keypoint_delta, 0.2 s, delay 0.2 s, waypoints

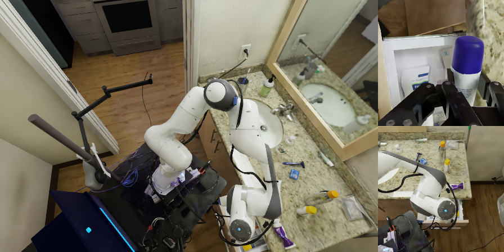R 284 967 109, 34 89 29, 90 -40 15, 35. Camera 996, 0 85 53, 100 0 0

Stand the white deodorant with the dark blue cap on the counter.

R513469494524448582464476562
